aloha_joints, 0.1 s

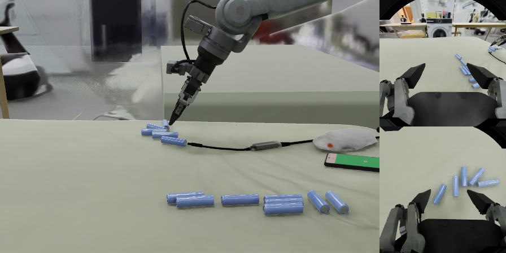R joints 7 55 -53 46 93 -41 13, 751 -340 58, 50 0 -86, 0 -100 0, 87. L joints 100 -73 -29 -129 -13 13 -2, 415 207 170, 95 -15 -27, -15 -99 2, 98. Camera 627 888 364, 6 -97 -25, -100 -7 0
[1.748, -1.267, -0.512, -2.259, -0.226, 0.219, -0.041, 1.00, 0.119, 0.957, -0.930, 0.803, 1.615, -0.713, 0.221, 0.89]

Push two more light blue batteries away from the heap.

[1.748, -1.267, -0.512, -2.259, -0.226, 0.219, -0.041, 1.00, 0.118, 0.962, -0.934, 0.798, 1.612, -0.715, 0.222, 0.89]
